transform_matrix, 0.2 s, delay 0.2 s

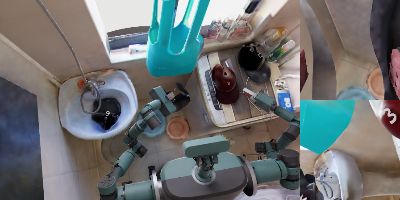R 382 -363 1044, 75 56 -35, -11 -42 -90, 60. L 436 26 999, 34 -59 -73, -91 -41 -10, 42. Camera 158 193 2127, 24 -4 -97, -17 -99 0
right matrix: 0.658 -0.108 0.746 0.382 -0.710 -0.422 0.565 -0.363 0.253 -0.900 -0.354 1.044; gripper: 0.060
left matrix: 0.246 -0.906 0.344 0.436 -0.698 -0.412 -0.586 0.026 0.673 -0.096 -0.733 0.999; gripper: 0.042

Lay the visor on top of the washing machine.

right matrix: 0.782 -0.090 0.616 0.398 -0.584 -0.449 0.676 -0.237 0.216 -0.889 -0.403 0.998
left matrix: 0.245 -0.907 0.342 0.436 -0.698 -0.410 -0.587 0.026 0.673 -0.095 -0.734 0.999; gripper: 0.000
